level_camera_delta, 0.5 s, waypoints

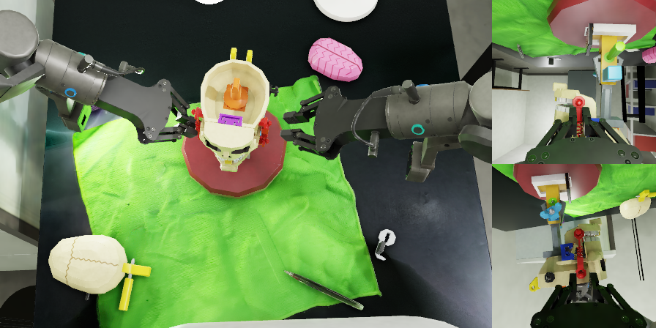R 58 680 268, -82 56 13, -19 -6 -98, 17. L -75 740 290, 81 55 -19, 20 4 98, 8. Camera 891, 0 95 31, 100 0 0

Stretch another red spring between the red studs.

R506494514493503514505 L499496500500500500492
